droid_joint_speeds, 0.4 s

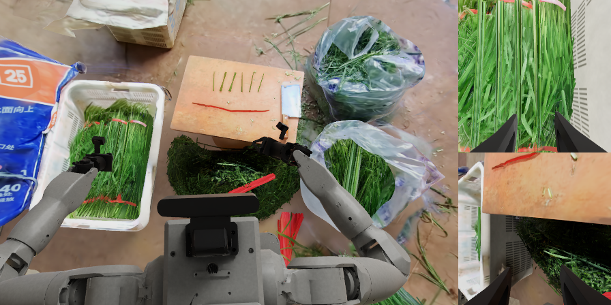R joints 0 -47 26 109 -108 -32 -25, 504 -170 114, 48 60 -64, -8 -70 -71, 44. L joints -4 70 -28 -99 76 32 -15, 502 455 45, 50 -6 -86, -11 -99 0, 34. Camera 40 -33 1367, 33 -1 -94, -5 -100 0

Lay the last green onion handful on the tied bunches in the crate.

done
